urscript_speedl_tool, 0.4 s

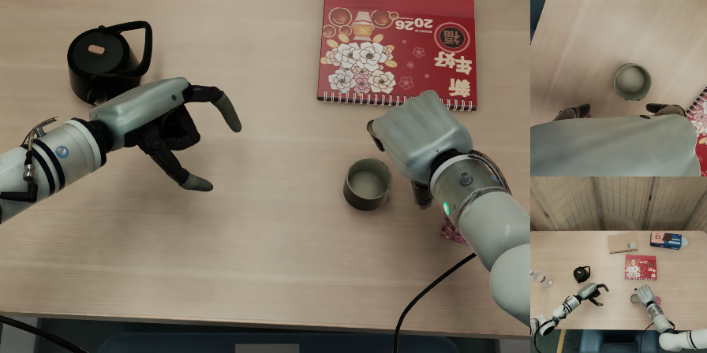R 168 776 363, -8 100 -3, -45 -1 89, 72, tips -16 78 135, -24 139 146, -29 68 88, -42 76 75, -56 79 64. L -46 739 369, 79 53 -31, 37 0 93, 70, tips -12 79 135, 1 139 148, 13 72 90, 29 79 81, 45 83 69. Camera 847, 1 91 42, 100 -1 0

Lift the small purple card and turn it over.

speedl(in_tool([-0.089, -0.080, 0.015, 0.05, -0.02, -0.82]), a=5) # right
rq_move(79) # right
set_thumb([0.000, 0.000, 0.000]) # right
set_index([0.000, 0.000, 0.000]) # right
set_middle([0.000, 0.000, 0.000]) # right
set_ring([0.000, 0.000, 0.000]) # right
set_little([0.000, 0.000, 0.000]) # right
speedl(in_tool([0.000, 0.000, 0.000, 0.00, 0.00, 0.00]), a=5) # left
rq_move(91) # left
set_thumb([0.000, 0.000, 0.000]) # left
set_index([0.000, 0.000, 0.000]) # left
set_middle([0.000, 0.000, 0.000]) # left
set_ring([0.000, 0.000, 0.000]) # left
set_little([0.000, 0.000, 0.000]) # left
